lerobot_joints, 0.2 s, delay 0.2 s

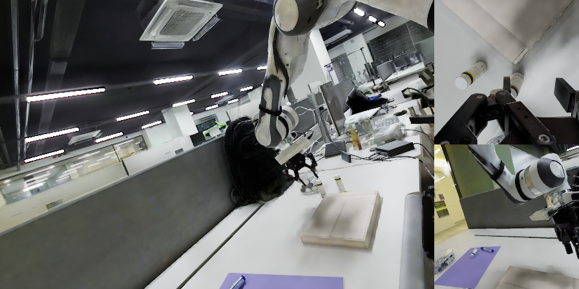R joints -21 38 -7 -102 -12 132 34, 529 -335 104, -22 -17 -96, 77 57 -28, 51. Camera 128 487 425, 70 -71 -5, -67 -64 -39
{"j1.pos": -20.9, "j2.pos": 38.1, "j3.pos": -7.5, "j4.pos": -102.3, "j5.pos": -12.5, "j6.pos": 132.1, "j7.pos": 33.9, "grip.pos": 61}

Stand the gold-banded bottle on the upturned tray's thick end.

{"j1.pos": -37.1, "j2.pos": 33.9, "j3.pos": 2.5, "j4.pos": -107.0, "j5.pos": -4.9, "j6.pos": 140.0, "j7.pos": 1.9, "grip.pos": 61}
